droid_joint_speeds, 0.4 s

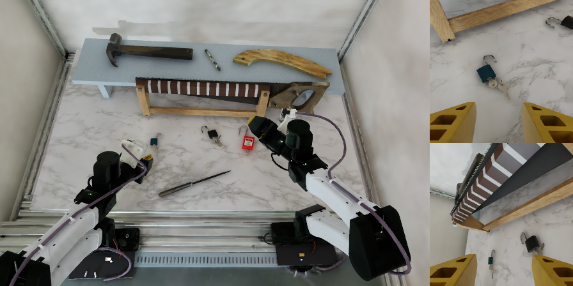R joints 18 58 22 17 -18 57, 307 -158 162, 77 54 -33, 1 -53 -85, 41. L joints -17 43 7 8 7 8, 251 193 84, 78 -40 -48, -49 -87 -5, 33. Camera -178 8 958, 47 -5 -88, -4 -100 3

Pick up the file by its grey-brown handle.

[0.36, 0.03, -0.08, 0.45, 0.19, 0.70, 0.57, -0.39, 0.23, 0.21, -0.32, 0.12, 0.15, 0.65]
